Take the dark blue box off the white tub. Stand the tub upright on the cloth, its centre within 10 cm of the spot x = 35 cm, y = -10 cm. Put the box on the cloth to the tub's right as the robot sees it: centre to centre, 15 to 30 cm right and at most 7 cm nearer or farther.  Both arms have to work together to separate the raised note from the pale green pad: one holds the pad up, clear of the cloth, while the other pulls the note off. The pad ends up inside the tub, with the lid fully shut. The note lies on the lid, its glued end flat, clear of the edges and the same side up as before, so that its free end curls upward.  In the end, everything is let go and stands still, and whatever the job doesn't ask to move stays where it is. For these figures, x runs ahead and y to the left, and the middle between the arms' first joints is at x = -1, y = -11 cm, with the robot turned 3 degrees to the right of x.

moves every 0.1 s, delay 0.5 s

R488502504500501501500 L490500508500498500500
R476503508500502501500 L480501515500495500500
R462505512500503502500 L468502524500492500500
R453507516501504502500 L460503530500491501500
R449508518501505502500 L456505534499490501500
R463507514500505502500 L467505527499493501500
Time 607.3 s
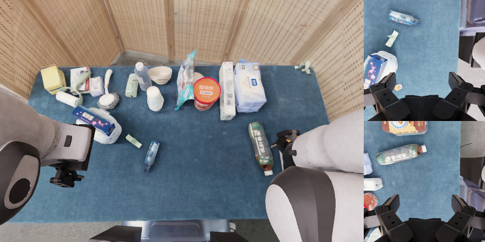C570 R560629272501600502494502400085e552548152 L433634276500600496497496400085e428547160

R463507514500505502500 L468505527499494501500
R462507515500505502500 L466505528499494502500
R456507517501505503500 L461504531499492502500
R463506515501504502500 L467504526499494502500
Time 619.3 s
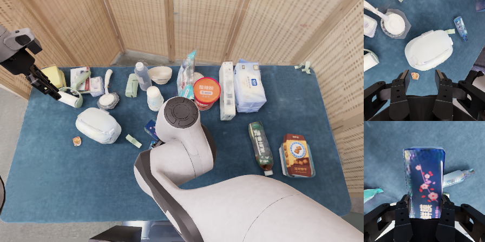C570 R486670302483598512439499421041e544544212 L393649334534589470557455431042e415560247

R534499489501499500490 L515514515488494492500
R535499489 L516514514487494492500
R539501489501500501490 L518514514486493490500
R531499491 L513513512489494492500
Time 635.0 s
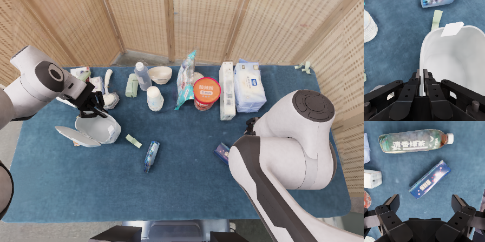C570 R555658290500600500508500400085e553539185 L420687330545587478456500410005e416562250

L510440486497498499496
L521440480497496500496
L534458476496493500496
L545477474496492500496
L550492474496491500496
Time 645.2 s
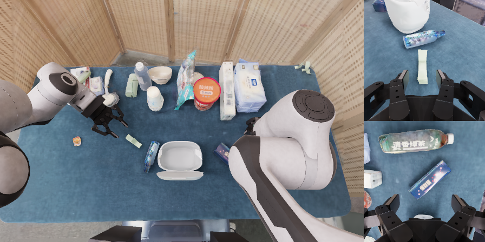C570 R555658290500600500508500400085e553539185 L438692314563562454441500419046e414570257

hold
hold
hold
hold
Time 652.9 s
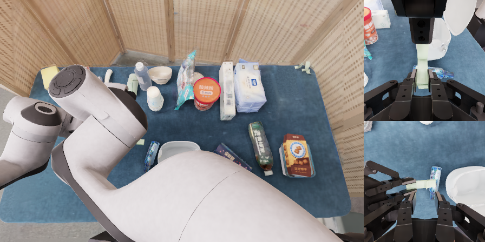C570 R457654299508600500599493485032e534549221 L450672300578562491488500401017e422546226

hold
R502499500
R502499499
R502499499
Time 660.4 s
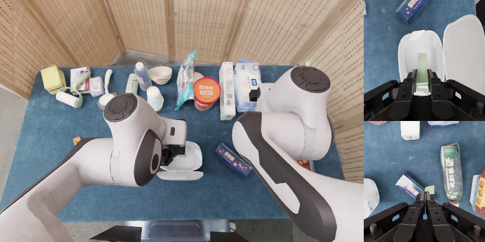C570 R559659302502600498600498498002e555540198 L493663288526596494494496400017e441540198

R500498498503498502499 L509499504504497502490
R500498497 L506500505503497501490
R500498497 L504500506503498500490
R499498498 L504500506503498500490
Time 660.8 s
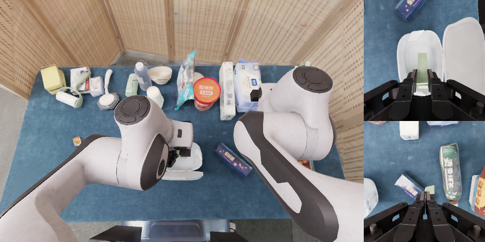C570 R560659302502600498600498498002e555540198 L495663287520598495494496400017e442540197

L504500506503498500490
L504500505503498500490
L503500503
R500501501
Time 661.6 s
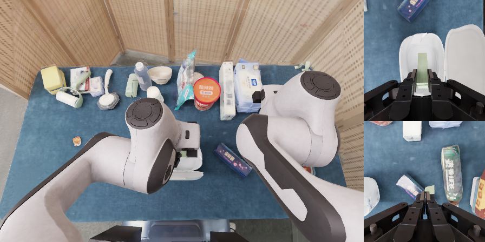C570 R560658301500600501600500500002e555540196 L497663288518598499497499400017e442540197

R500501501
R500501501 L499513499
R500501501 L499525499
R500501501 L499539498
R500501501 L499549497
R500501501 L499541498
L500542498
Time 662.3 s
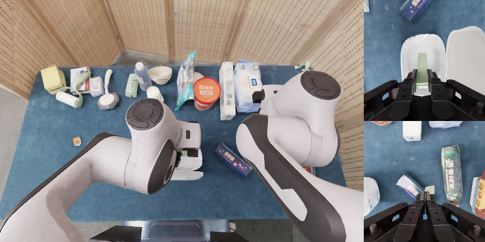C570 R560658301500600501600500500002e555540196 L497663288518598499497500400017e442540197

L500542499
L500537499
L500533498
R500500502 L499527499
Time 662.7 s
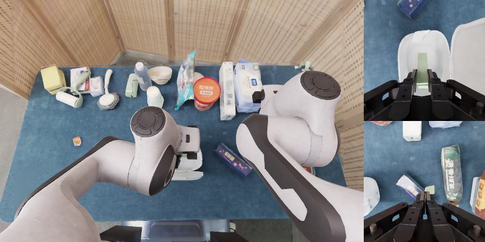C570 R560658301500600501600500500002e555540196 L497670288517599501497501400017e442541204

R500500502 L498522500
L497514501
L497509500
L498504500500500500514
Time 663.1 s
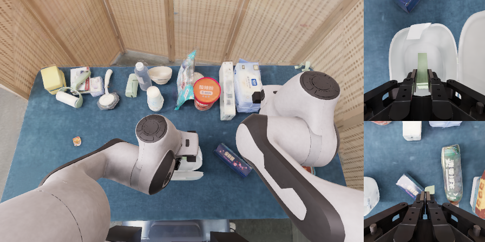C570 R560659301500600501600500500002e555540196 L497683288517598500497501400017e441543217

L498502500500500501511
L498501500500500501511
L498501500
hold
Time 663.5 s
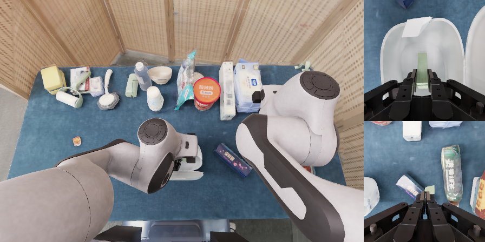C570 R560659301500600501600500500002e555540196 L498689288518598499497500400017e440545224

hold
hold
hold
hold
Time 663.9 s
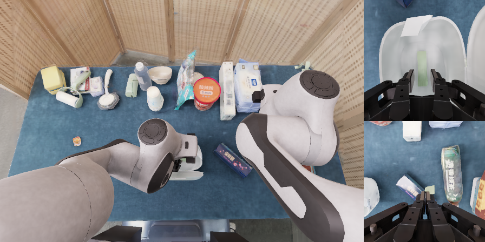C570 R560659302500600501600500500002e555540196 L497690288518598499497500400028e440545225

hold
hold
L499487500
L499474500
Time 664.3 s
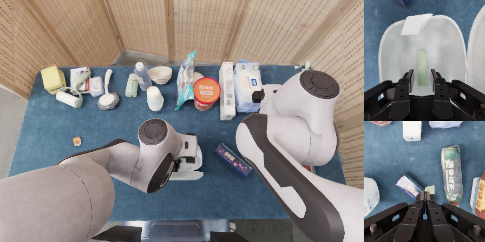C570 R560659302500600501600500500002e555540196 L497690288517598499497500400028e440545224

L498460499500499500500
L497448497500499500500
L496442496
L495454495
L496455491500501501540
L498455487499501500540
L501452485498501500540
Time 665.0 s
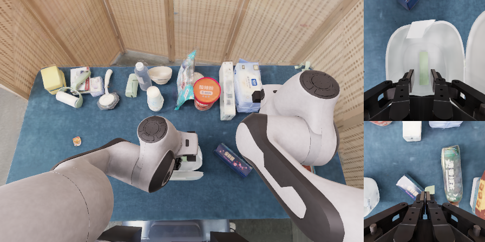C570 R560659302500600501600500500002e555540196 L498685289518598500499500400028e441544220

L502460486499501499540
L503458484499501499537
L503457480499501499528
L504453477499502499520
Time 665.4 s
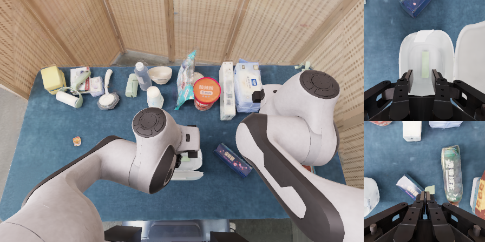C570 R560659302500600501600500500002e555540196 L497673289517598501500501400032e442541207

L503462480499502499511
L502472469
L500483458
L499490448
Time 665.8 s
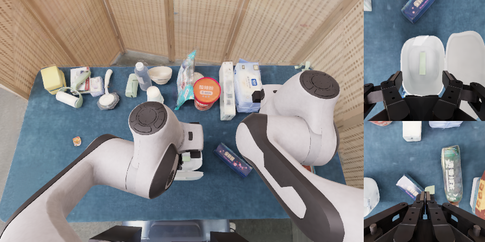C570 R560659302500600501600500500002e555540196 L498660287517599501501501400070e442540194

L496494456
L494509462
L493523467
L493529471
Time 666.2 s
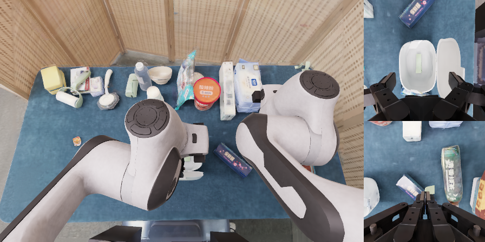C570 R560659302500600501600500500002e555540196 L500650282517599501500501400085e442541183

L495534491
L497535510
L500522528
L502511539
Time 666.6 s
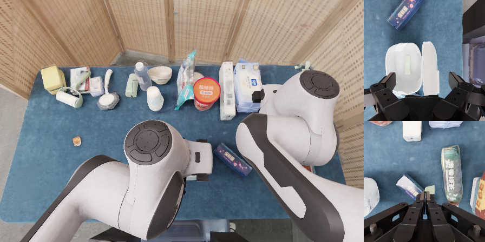C570 R560659302500600501600500500002e555540196 L501650271517599500499500400085e440543173

L503503548
L505498553
L507502554
L507508553
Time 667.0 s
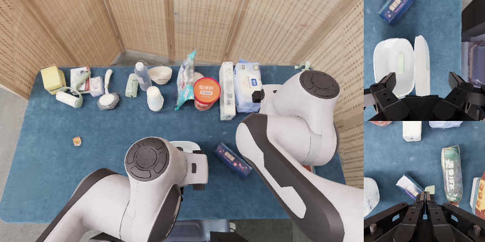C570 R560659302500600501600500500002e555540196 L499657268516599501500501400085e440543174

L507518551
L508525548
L508533544498500498500
L509538540498500498500
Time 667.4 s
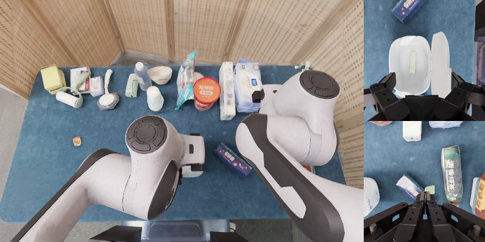C570 R560659302500600501600500500002e555540196 L498658281516599501501501400085e442541186

L510540532497500497500
L510540525497500497500
L509535517498500497500
L507530512
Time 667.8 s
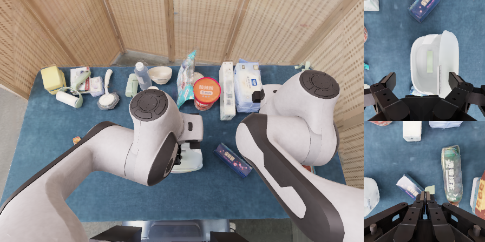C570 R560659302500600501600500500002e555540196 L497661295515599502500502400085e442541202

L506524508
L506521506
L505514505
L505509503
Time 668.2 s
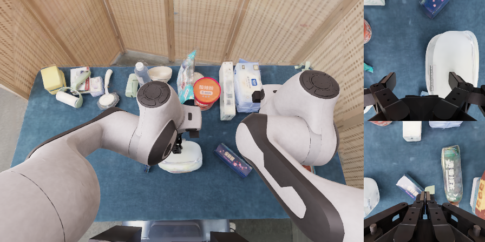C570 R560659302500600501600500500002e555540196 L498671304516599501500501400085e439543219

L505505503
L505504503
L505504503
L505504502
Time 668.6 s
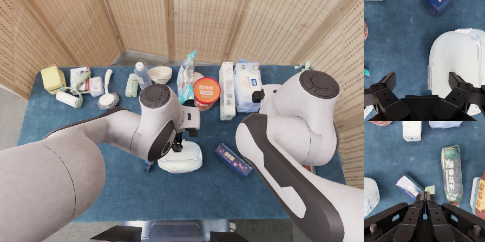C570 R560659302500600501600500500002e555540196 L498678306517599500500500400085e438546227

L502492502
L499480501
L487473495499500495500
L473469488499501491500
L462469481499502490500
R491499498 L452472474500502490500
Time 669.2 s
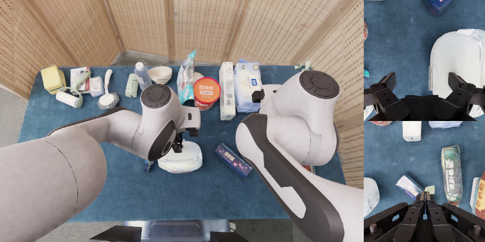C570 R560659302500600501600500500002e555540196 L499679306517599500500500400085e438547228

R483499496 L448476468500502489500
R476499494499500499499 L448479464500502488500
R480499494 L460483469500502491500
R473499490500500498499 L462483471501502490500
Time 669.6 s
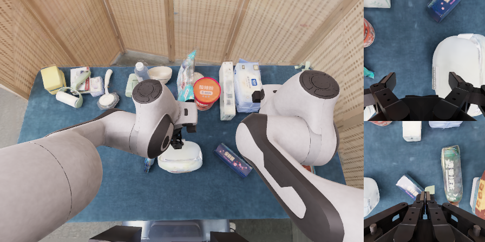C570 R560659302500600501600500500002e555540196 L498675308524597500501500400085e438545225

R467498487 L463482471501503488500
R459498485500500498499 L460481469501503486500
R468497487 L467482474501502488500
R467497487500500498499 L468482474501502488500
